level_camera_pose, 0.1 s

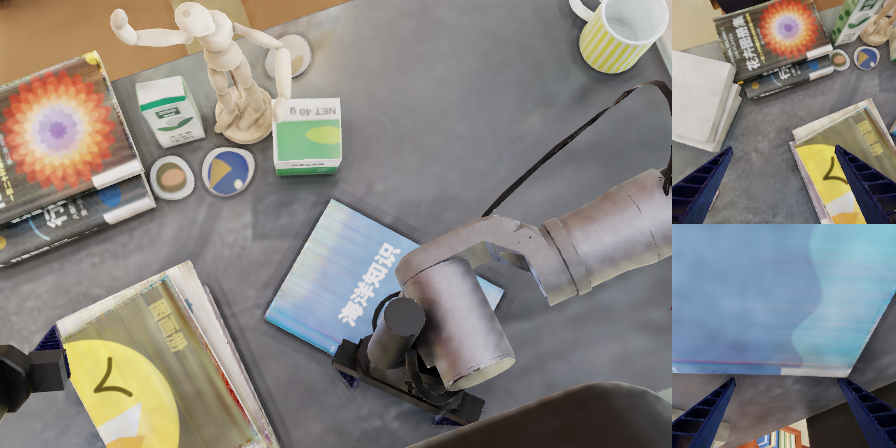R 70 1002 -21, -10 97 -22, 92 0 -40, 103. L -327 813 42, -5 84 53, 100 1 8, 103. Camera 1017, 0 98 18, 100 0 0
R518750245490597478592500460103 L418703261495584553600501508103

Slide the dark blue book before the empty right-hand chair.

R526750248493596474597500474103
